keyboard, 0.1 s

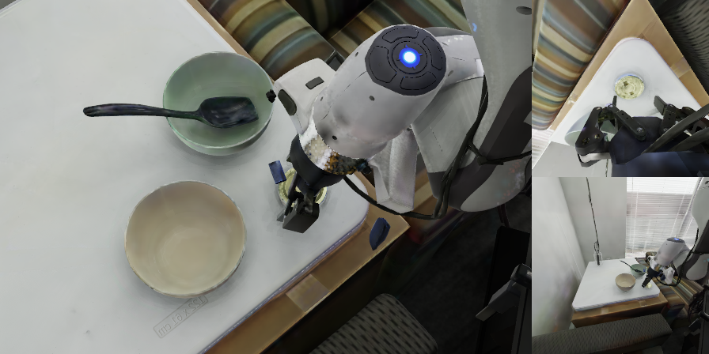R 31 844 362, -27 96 5, -16 1 -99, 81. Camera 872, 0 91 41, 100 0 0

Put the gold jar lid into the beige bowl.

> d5 f2 w2 l3 x1
